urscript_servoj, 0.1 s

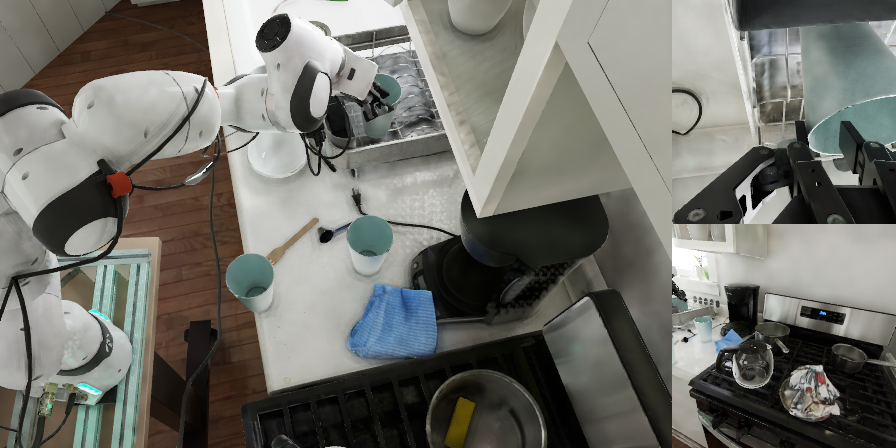R joints 12 16 23 -112 -44 159 62, 615 412 190, 58 21 -79, -18 98 13, 30. Camera 473 -337 1136, 3 45 -89, 100 -6 0
servoj([0.2051, 0.2791, 0.4028, -1.9503, -0.7757, 2.7757, 1.0847])
rq_move(168)

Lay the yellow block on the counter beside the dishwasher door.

servoj([0.1876, 0.2523, 0.4205, -1.9614, -0.7364, 2.7613, 1.0494])
rq_move(170)
